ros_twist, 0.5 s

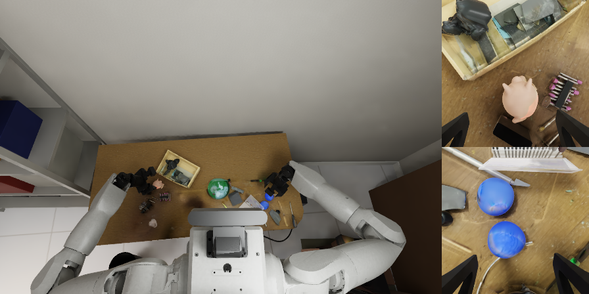R 384 -275 77, -25 28 -93, 73 68 1, 71. L 442 376 104, 24 -42 -88, -88 -48 -1, 83. Camera 67 21 1315, 43 -2 -90, -3 -100 1

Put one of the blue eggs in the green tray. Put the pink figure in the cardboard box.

right_twist: {linear: {x: -0.004, y: -0.005, z: -0.001}, angular: {x: -0.02, y: -0.01, z: 0.02}}
right_gripper: {position: 0.072}
left_twist: {linear: {x: 0.002, y: 0.004, z: -0.001}, angular: {x: 0.01, y: 0.00, z: 0.00}}
left_gripper: {position: 0.082}
